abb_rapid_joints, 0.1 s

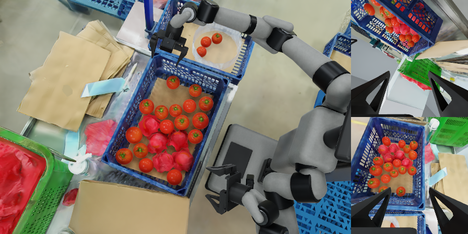R joints -60 28 -22 -76 4 19 -92, 588 -80 501, 3 68 -74, 99 9 13, 89. L joints 47 68 126 -141 26 -38 -87, 279 266 552, 78 1 -63, -35 83 -43, 89. Camera 366 327 1448, 10 -23 -97, -92 -40 0
T_ROB_R: MoveAbsJ [-60.3,27.6,-21.8,-75.6,4.1,19.2,-92.1], vmax, fine, tool0;
T_ROB_R: g_MoveTo 89.3;
T_ROB_L: MoveAbsJ [46.8,68.2,126.3,-141.0,26.3,-38.0,-86.5], vmax, fine, tool0;
T_ROB_L: g_MoveTo 89.0;

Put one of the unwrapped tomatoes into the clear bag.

T_ROB_R: MoveAbsJ [-68.2,23.8,-31.8,-70.6,1.2,23.5,-93.4], vmax, fine, tool0;
